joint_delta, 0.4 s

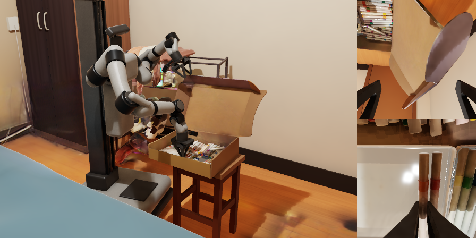R joints -43 34 -71 -110 15 75 -30, 360 -75 24, 1 3 -100, 96 -28 0, 9. L joints 51 83 117 -136 26 -67 -92, 279 236 358, 57 -3 -82, 4 100 -1, 89. Camera 894 -1666 829, -31 89 -34, 94 33 0

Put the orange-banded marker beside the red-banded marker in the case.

R499497501501501501497491
